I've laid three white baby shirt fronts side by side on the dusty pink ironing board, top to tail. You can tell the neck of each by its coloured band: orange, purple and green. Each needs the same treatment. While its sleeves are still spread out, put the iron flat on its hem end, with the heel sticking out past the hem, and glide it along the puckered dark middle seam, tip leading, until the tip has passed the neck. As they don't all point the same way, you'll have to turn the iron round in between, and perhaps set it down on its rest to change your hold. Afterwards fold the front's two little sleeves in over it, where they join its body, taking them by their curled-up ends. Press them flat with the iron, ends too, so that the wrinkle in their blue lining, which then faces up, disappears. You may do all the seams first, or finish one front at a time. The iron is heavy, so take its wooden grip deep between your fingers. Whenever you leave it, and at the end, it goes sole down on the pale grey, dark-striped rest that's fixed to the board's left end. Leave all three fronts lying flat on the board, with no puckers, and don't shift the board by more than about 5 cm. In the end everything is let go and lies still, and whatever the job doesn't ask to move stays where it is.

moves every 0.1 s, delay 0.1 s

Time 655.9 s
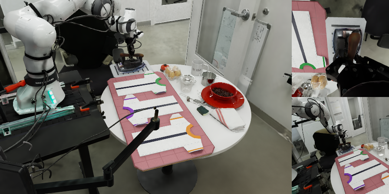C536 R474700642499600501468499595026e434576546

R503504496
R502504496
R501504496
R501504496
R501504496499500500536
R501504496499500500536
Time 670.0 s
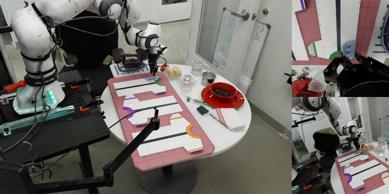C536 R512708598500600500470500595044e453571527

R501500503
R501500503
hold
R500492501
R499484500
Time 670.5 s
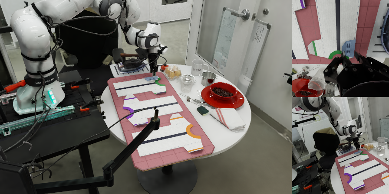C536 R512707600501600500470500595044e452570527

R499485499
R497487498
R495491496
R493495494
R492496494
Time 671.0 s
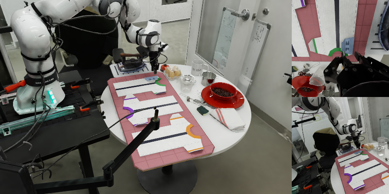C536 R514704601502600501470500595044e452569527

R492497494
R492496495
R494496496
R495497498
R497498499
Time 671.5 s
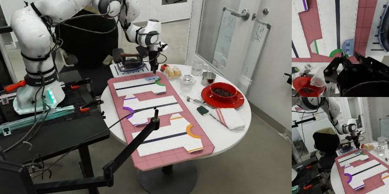C536 R513704599500600499470501595044e452568527

hold
hold
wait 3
R503498494
R505494486
R509494473
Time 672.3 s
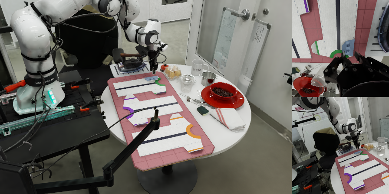C536 R512703598500600499471501596044e453566525

R512493462
R514494456
R515496453502497499500
R514497456502496498500
R513498457502496498500
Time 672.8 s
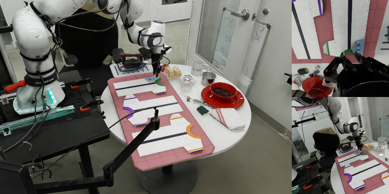C536 R517702582498600498474501597044e455562519

R513498458502495498500
R514499457502495497500
R516503456502495497500
R516506457501495497500
R515508461501495497500
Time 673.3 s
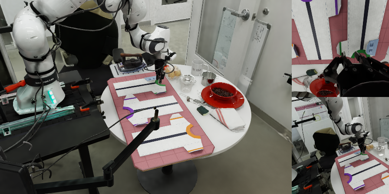C536 R521703565497600499474500597044e458558511

R513514473501495496500
R510518483501495496500
R508521492500495496500
R508522498500495496500
R509522501501495496500
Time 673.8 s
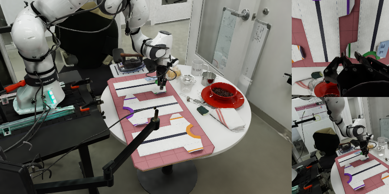C536 R522707557496600499474499597044e460559507

R511521502501495495500
R513517503501495495500
R515517503500495495500
R515516503500495495500
R516515504500495495500
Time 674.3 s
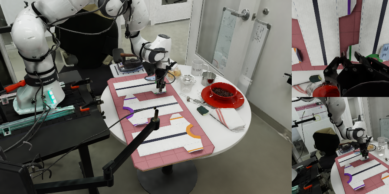C536 R521711557496600500474499597044e461561507

R516515504500495495500
R516515504500495495500
R516514504500495495500
R516512504500495495500
R515510504500495495500
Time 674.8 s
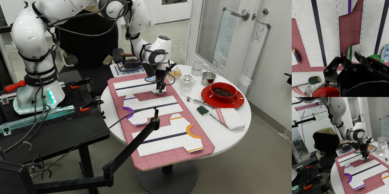C536 R521713557496600500474499597044e462563507

R515509504500495495500
R515509504500495495500
R515509504500495495500
R512509503500495496500
R508507503500497497500
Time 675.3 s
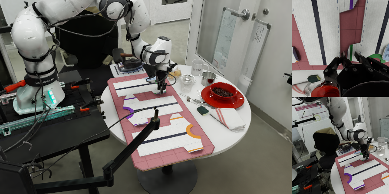C536 R524714557499600500471499596044e462565508

R505504502
R502501501
hold
R500497499
R499498499
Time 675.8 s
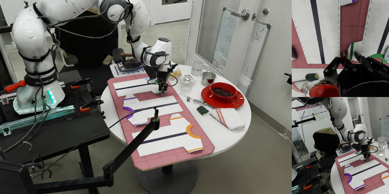C536 R525715558501600500470500595044e462567509

R499498498
R498498498
R498498499
R498498499
R498498499
R498498499
R498498499
R498498499
R498498499
R498498499
R498498499
R498499499
R498499499
R498499499
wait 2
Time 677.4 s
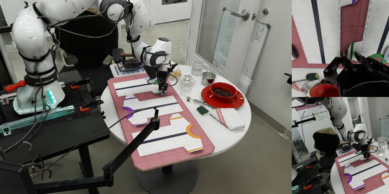C536 R525715558501600500470500595044e462566509

hold
hold
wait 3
R499501504500499501478
R498501508500499501478
R498501507500499501460
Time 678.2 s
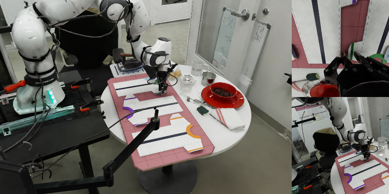C536 R525715558500600500470500595031e462566508

R499501506500499501469
R500502503499499501479
R500502503499499501489
R500502502
R500502502
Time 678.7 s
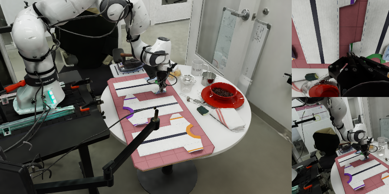C536 R524715559500600501469499595004e462566509

R500502502
R501502502
R502502502
R502502502
R502502502
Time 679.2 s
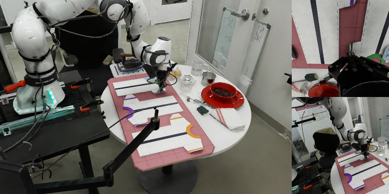C536 R524714559499600500469500595004e462566509

R502498502
R502493502
R501485505
R500477507
R497471512
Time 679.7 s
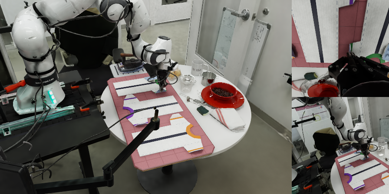C536 R525713561499600500468500595004e461565509

R495468515
R491471520
R488476523
R486485525500503500496
R486492526500504500496
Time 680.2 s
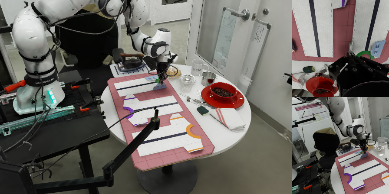C536 R523705569500600500465500594004e459562512

R487501525500504500496
R490506522500504501496
R494508517500504500496
R498512512500505500496
R500513509500505500496
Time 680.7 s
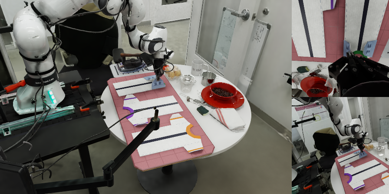C536 R519706578500600500465500594004e458563516

R502510505500505500496
R503507503500504500540
R503504501500504500540
R503502500500504500538
R502501499500504500528
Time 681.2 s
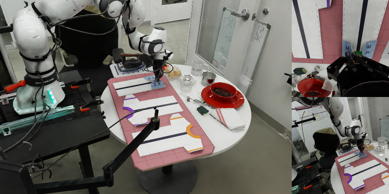C536 R519708579500600500465500594025e458565517

R502501499500504500519
R501501499500504500510
hold
hold
hold
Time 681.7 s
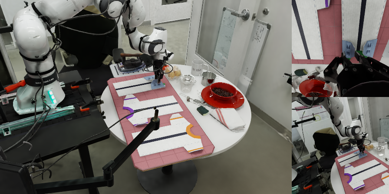C536 R519708579499600500469499595045e458565517

hold
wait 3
R501491500
R501482500
R500482500
R498484499
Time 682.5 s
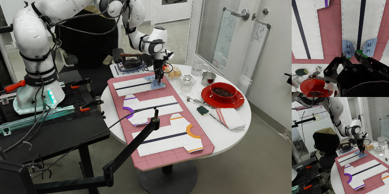C536 R521707580500600501469499595045e457565517

R496488498
R494492497
R493493496
R493493496
R493493497
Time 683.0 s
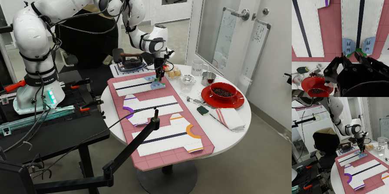C536 R521705580500600500470500595045e457564517

R493494497
R495496498
R496498499
hold
hold
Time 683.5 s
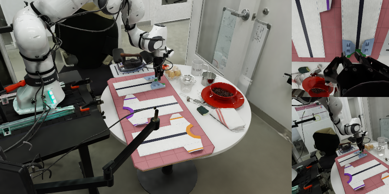C536 R519703579500600500469500595045e457562517

hold
R502501500
R502501500
R502501501
R501501501
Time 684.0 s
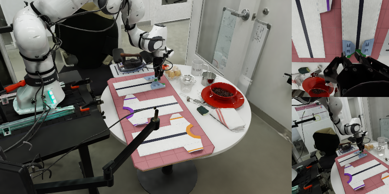C536 R519703579499600500470500595045e457561517

R501501502
R501501501
R501502501
R502502501
R502502501
R502502501
R502502501
R502502501
R496499496
R490496492
R478495483500499499500
R468493475
R461491468
R458489462
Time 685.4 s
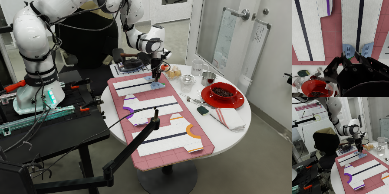C536 R512705576498600501469498595045e456558515

R460487462499501497500
R460487461498502497500
R459487462499502497500
R458487462499502497500
R457488462499502497500
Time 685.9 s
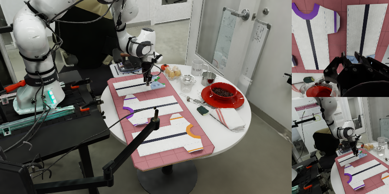C536 R499705564498600501468499595045e453549513

R457488463499502497500
R457488464499501497500
R458492466499501497500
R460495468499502497500
R465497472499502497500
